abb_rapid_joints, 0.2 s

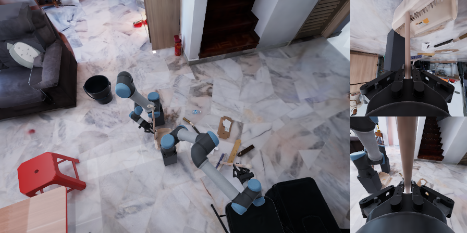R joints -245 -48 49 -29 -64 -174, 438 -627 584, 6 91 -41, 100 -2 9, 18. L joints -14 -62 158 -123 -56 13, -88 -7 272, 59 -72 -38, 76 65 -5, 17. Camera -109 -811 1923, 15 48 -87, 95 -30 0
T_ROB_R: MoveAbsJ [-245.1,-47.8,49.4,-28.5,-64.2,-173.5], vmax, fine, tool0;
T_ROB_R: g_MoveTo 18.2;
T_ROB_L: MoveAbsJ [-13.8,-61.5,157.5,-123.2,-56.3,12.6], vmax, fine, tool0;
T_ROB_L: g_MoveTo 16.5;

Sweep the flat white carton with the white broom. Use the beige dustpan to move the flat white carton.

T_ROB_R: MoveAbsJ [-236.0,-39.0,39.5,-24.3,-67.4,-177.4], vmax, fine, tool0;
T_ROB_R: g_MoveTo 0.4;
T_ROB_L: g_MoveTo 0.4;
